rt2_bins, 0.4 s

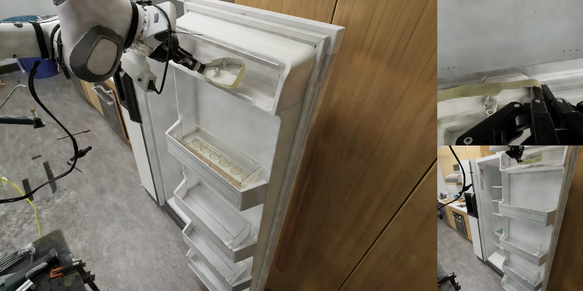R 705 5 694, 78 2 -62, 5 99 10, 5. Camera 314 -539 974, 49 58 -64, 76 -65 0

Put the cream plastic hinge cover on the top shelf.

0 139 128 125 128 128 128 255
